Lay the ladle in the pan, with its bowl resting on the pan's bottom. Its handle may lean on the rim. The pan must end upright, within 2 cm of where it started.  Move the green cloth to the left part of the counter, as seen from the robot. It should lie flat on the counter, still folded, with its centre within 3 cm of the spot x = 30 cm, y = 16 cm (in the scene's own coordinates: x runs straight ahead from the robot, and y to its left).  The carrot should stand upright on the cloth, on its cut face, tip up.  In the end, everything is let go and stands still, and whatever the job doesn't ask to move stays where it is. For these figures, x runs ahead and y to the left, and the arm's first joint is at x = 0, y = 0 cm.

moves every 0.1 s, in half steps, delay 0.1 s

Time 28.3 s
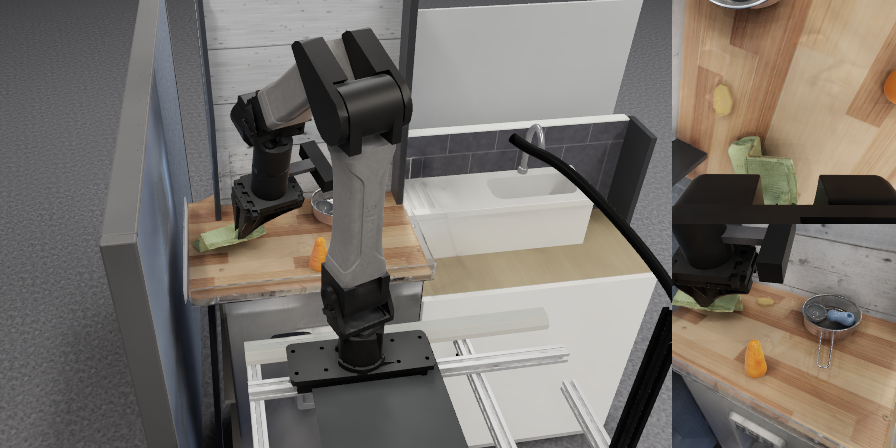C536 R465679485487597522547526416007

R523544462486502491492
R522544466488502493492
R517536473488502493492
R516532474489502494492
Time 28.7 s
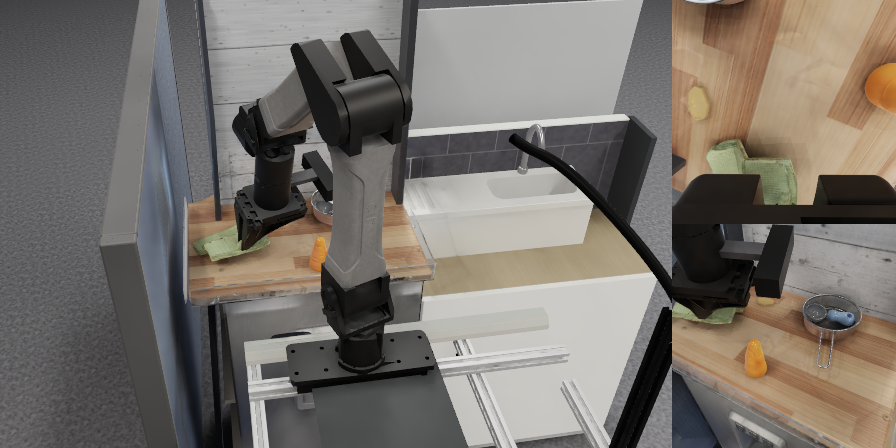C536 R466681483488597520547523415007

R515530476491502492492
R515530476491500492492
R516530474489500494492
R517530475488500493492
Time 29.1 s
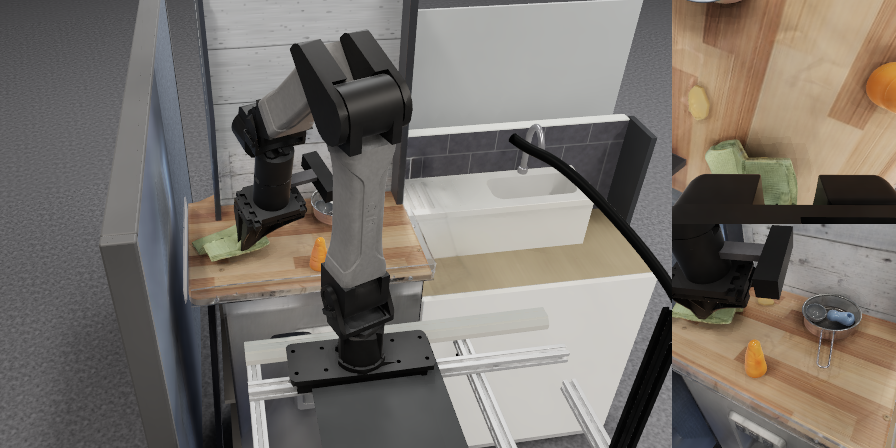C536 R466682483488597520547524415007

R516526477489500494492
R511518486494500495492
R508508491
R504502498
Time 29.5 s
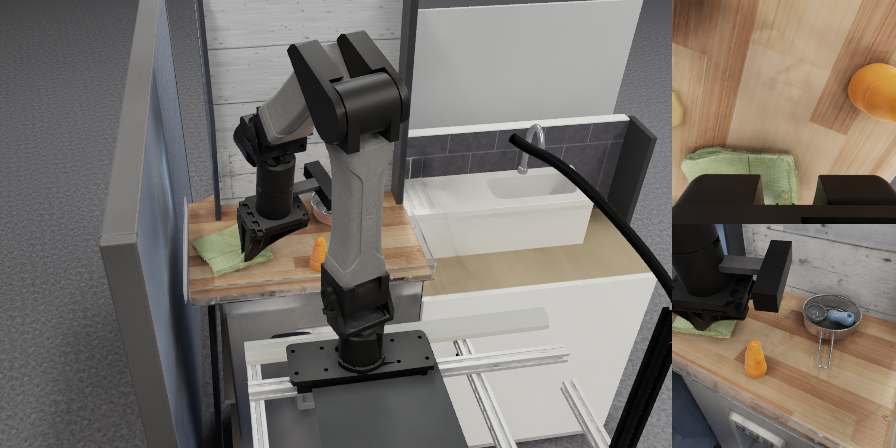C536 R468685480491598517547519414007

hold
hold
hold
R501500498498500499530
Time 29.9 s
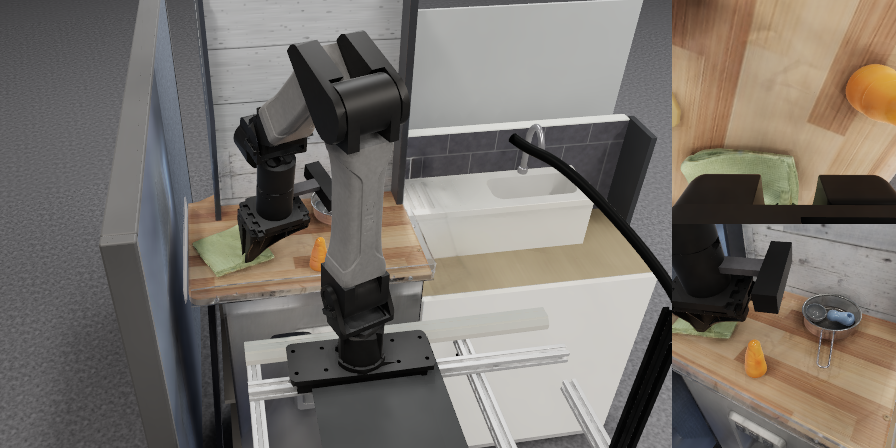C536 R468685480491598516547519414007

R501498498498500499530
R500498500500500500527
R499498502500500500505
R497498503
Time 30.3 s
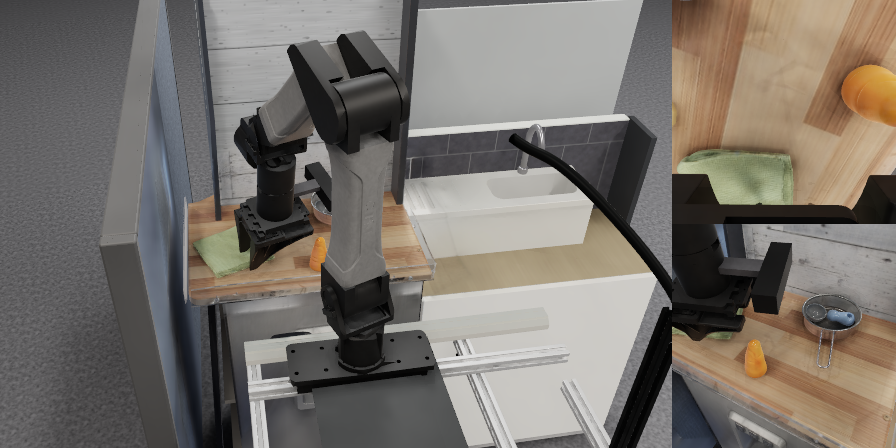C536 R468685479492598516547518414038

R497498503
R497498503
R497496503
R499498504
R497498503
R497496503
R497496503
R497498503
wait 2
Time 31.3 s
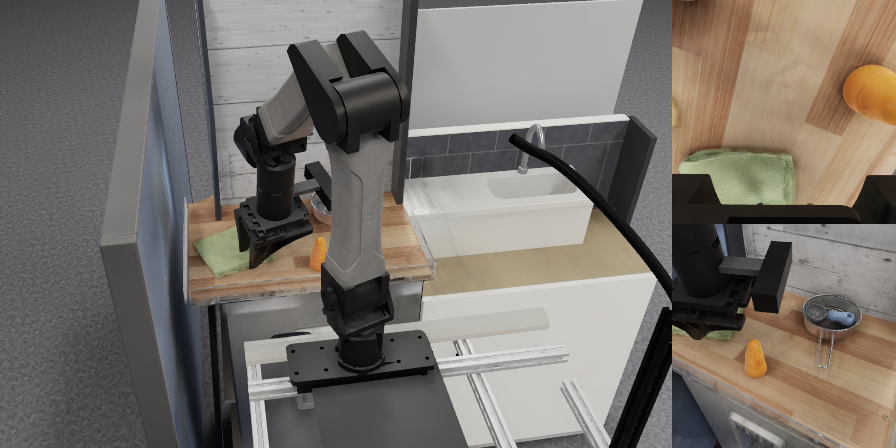C536 R468685479492598516547518414038

hold
R491466514506500505512
R486432527514500509512
R496410520509502508507
R513402506502502504500
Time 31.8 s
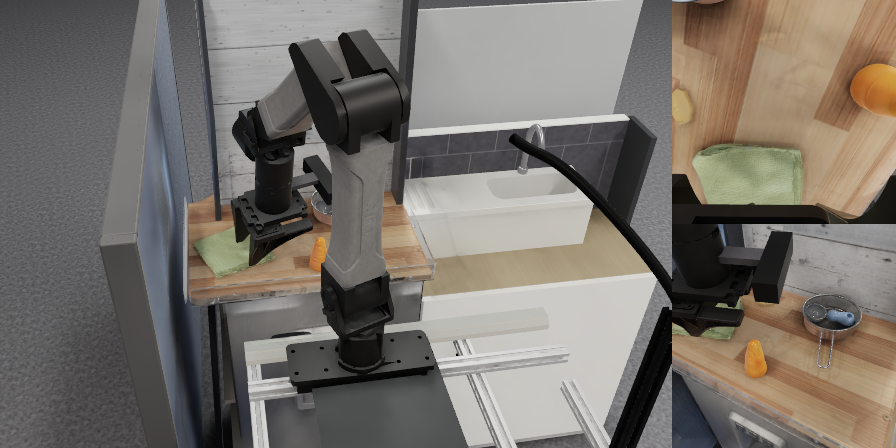C536 R467681482490598518547521414051

R555430486487504500500
R597462473473506496500
R630486464461508497500
R639490459458506502500
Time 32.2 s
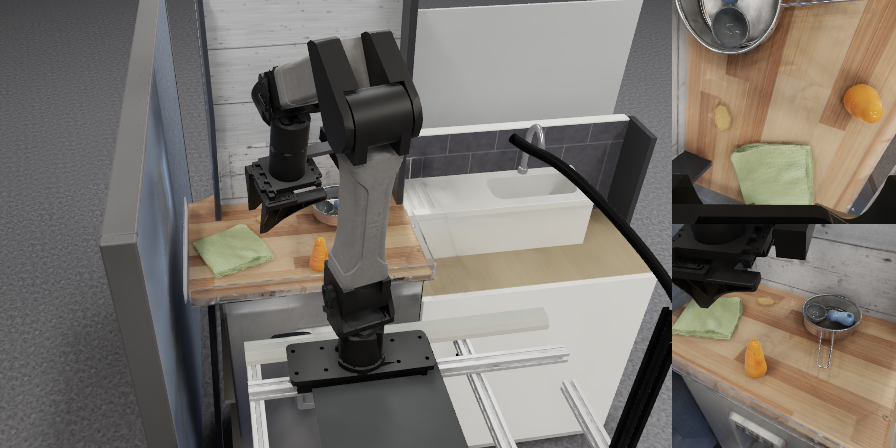C536 R476670485491598517541519411050

R619486465462502508500
R598488469468498510500
R557502471476492511500
R530512473484490510500
